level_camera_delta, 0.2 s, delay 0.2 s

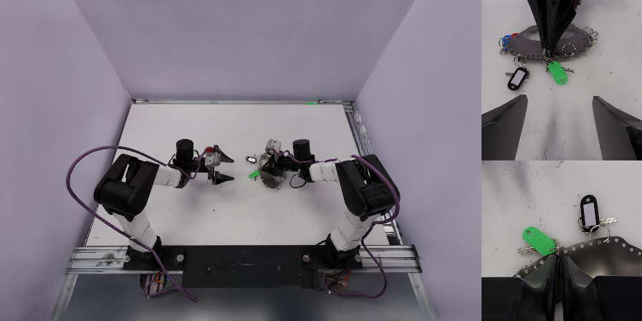R 100 810 455, -85 44 31, 34 0 94, 2. L -35 759 420, 99 15 6, 3 15 -99, 69. Camera 854, 0 86 52, 100 0 0

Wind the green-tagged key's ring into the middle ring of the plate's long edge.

R503514499497501495498 L500500500500500500501
